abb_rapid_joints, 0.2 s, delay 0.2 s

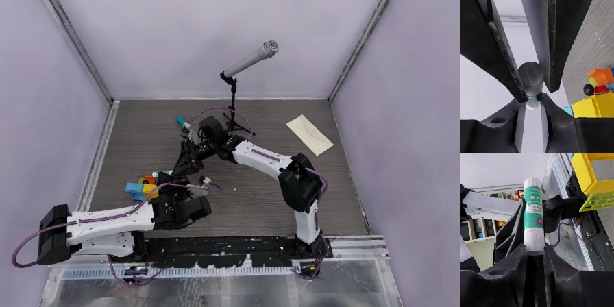R joints 46 114 88 -7 -57 58, 216 155 217, -29 91 -28, 15 -25 -96, 19. L joints -73 66 44 -49 -77 11, 208 197 209, 95 22 -22, -18 -20 -96, 18. Camera -145 -3 951, 51 -3 -86, -2 -100 2
T_ROB_R: MoveAbsJ [46.3,113.5,88.4,-7.3,-56.6,57.7], vmax, fine, tool0;
T_ROB_R: g_MoveTo 18.7;
T_ROB_L: MoveAbsJ [-73.1,66.2,44.1,-48.7,-77.3,10.8], vmax, fine, tool0;
T_ROB_L: g_MoveTo 18.4;

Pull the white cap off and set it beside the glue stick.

T_ROB_R: MoveAbsJ [42.8,111.8,90.3,-14.8,-62.9,54.3], vmax, fine, tool0;
T_ROB_R: g_MoveTo 0.0;
T_ROB_L: MoveAbsJ [-71.2,65.8,42.6,-58.1,-79.9,9.9], vmax, fine, tool0;
T_ROB_L: g_MoveTo 0.0;
